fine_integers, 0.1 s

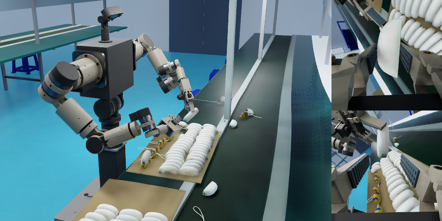R 458 -108 202, 12 98 -18, 82 -20 -53, 52. L 482 -23 229, 46 -65 -61, -28 54 -79, 35. Camera 948 -1674 861, -32 88 -34, 94 34 0
45829,-10817,20243,-16526,-7808,-8058,5181,48229,-2326,22867,-6827,24812,-11997,3455

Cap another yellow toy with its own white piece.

46915,-8234,21801,-16385,-6799,-7553,5214,48228,-2325,22875,-6833,24807,-11998,0
